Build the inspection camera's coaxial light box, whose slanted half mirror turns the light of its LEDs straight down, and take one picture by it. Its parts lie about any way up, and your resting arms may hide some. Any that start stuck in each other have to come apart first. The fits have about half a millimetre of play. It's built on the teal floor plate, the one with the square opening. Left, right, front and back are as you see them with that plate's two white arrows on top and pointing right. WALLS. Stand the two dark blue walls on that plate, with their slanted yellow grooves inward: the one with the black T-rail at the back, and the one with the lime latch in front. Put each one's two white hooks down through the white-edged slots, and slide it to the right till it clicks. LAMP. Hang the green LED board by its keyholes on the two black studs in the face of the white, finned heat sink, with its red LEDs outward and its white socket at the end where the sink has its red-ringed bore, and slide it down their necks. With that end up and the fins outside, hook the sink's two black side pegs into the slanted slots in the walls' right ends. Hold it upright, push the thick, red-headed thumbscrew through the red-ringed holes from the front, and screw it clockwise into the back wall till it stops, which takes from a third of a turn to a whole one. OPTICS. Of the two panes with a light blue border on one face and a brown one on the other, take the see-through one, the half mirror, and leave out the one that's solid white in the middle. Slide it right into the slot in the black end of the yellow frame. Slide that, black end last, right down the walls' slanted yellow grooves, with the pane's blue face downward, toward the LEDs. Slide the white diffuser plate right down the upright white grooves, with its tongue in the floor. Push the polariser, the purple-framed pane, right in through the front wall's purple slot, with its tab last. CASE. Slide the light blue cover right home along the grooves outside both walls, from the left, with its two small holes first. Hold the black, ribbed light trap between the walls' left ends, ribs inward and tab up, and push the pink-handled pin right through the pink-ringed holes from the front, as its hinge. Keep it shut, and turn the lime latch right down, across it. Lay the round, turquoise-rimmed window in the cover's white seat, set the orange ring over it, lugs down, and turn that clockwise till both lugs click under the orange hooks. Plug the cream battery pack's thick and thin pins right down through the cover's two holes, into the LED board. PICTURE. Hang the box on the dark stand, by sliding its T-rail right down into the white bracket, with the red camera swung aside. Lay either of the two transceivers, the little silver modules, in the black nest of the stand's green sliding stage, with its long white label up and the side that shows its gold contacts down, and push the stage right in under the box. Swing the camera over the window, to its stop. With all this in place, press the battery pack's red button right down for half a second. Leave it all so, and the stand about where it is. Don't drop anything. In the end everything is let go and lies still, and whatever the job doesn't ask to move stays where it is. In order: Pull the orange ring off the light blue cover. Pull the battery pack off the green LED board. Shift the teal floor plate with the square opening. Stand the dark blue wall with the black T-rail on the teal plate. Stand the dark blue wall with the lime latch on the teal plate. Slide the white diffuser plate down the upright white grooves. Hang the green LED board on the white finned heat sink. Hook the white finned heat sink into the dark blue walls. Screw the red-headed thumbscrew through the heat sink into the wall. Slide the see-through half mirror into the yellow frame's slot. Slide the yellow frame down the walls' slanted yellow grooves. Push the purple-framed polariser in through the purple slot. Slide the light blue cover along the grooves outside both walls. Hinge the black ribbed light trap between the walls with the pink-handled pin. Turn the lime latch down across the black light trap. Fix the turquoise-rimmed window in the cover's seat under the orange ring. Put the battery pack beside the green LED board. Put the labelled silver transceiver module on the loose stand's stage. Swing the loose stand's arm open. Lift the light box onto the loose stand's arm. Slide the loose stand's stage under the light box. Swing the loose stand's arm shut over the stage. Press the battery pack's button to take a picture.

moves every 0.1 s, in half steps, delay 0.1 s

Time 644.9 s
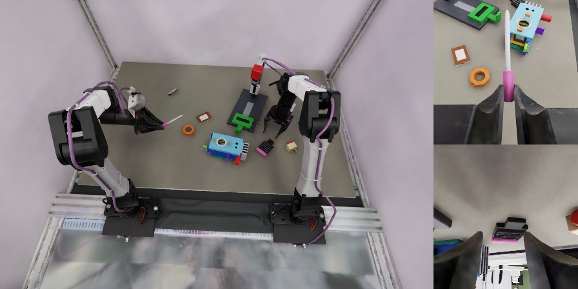C561 R564711381486596477584499446052 L454677370597523510511494401013

R502504496
R500504496
R500504496
R500504496
R500504496
R500504496
R500504496
R500504496
R500498496
R500494496
R501496486498508498500
R503500478498516498500
R505504472498522498500
R505504472500524498500
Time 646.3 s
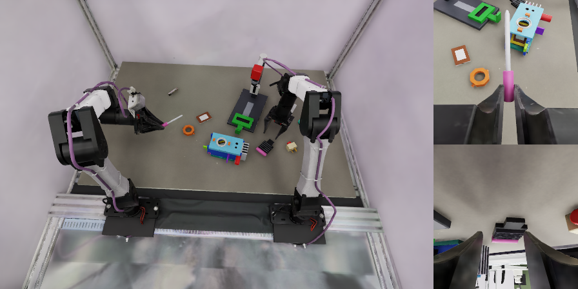C561 R564712378486596475582497443052 L454677370597523510511494401013

R503502482504522500500
R501502486504520500500
R499504486504520500500
R499506486504520500500
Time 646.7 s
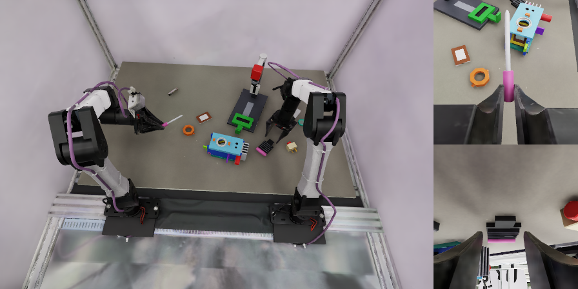C561 R565713375485596477576497435052 L454677370597523510511494401013

R499504488504516500500
R500500494504512500500
R498498500504508500500
hold
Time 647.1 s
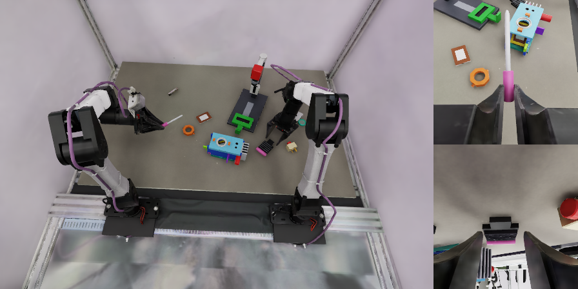C561 R565713374484596478572497431052 L454677370597523510511494401013

R498500496
R498498494
R498498496
hold
